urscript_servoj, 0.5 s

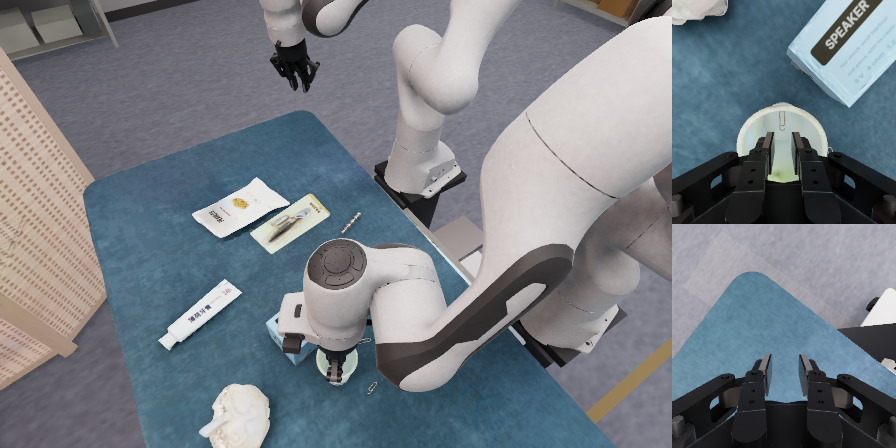R joints -12 -35 -40 -159 -42 120 77, 183 -543 213, -19 -13 -97, -60 80 1, 26. L joints 8 12 -25 -141 11 152 -34, 457 104 88, 0 0 -100, -60 -80 0, 17. Camera 581 306 795, -32 -53 -79, -86 52 0
servoj([-0.2115, -0.6186, -0.6960, -2.7761, -0.7272, 2.1020, 1.3448]) # right
rq_move(178) # right
servoj([0.1380, 0.2080, -0.4297, -2.4666, 0.1891, 2.6507, -0.5911]) # left
rq_move(204) # left

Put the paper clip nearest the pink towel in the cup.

servoj([0.1442, 0.1118, -0.4579, -2.4630, 0.0956, 2.5602, -0.5423]) # left
rq_move(184) # left
